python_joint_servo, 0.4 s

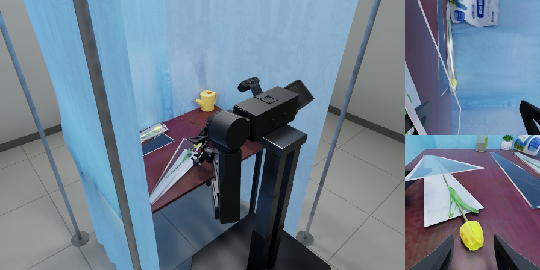R joints -35 20 33 -58 -7 70 -10, 459 -45 49, 6 95 -30, 100 -5 2, 45. L joints -8 -4 -35 104 88 4 58, 367 110 115, 92 40 2, -2 0 100, 99. Camera -641 853 1045, 64 -52 -56, -63 -77 0
right.servo_j([-0.608, 0.356, 0.580, -1.005, -0.128, 1.218, -0.176])
right.gripper.move(0.045)
left.servo_j([-0.133, -0.064, -0.619, 1.810, 1.528, 0.076, 1.011])
left.gripper.move(0.099)

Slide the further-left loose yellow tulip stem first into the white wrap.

right.servo_j([-0.609, 0.365, 0.574, -0.990, -0.118, 1.235, -0.172])
right.gripper.move(0.046)
